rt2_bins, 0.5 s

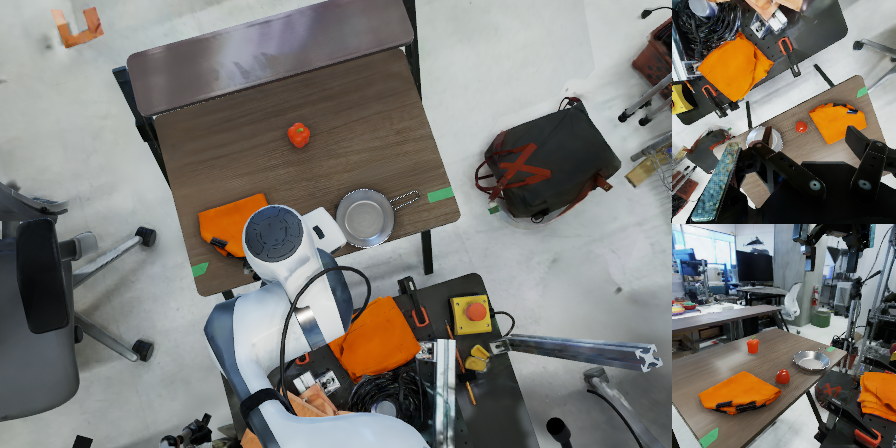R 410 110 327, -4 1 -100, 43 90 -1, 88. Camera 293 68 1334, 18 -5 -98, -26 -97 0

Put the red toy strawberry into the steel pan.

0 181 116 41 127 122 88 0
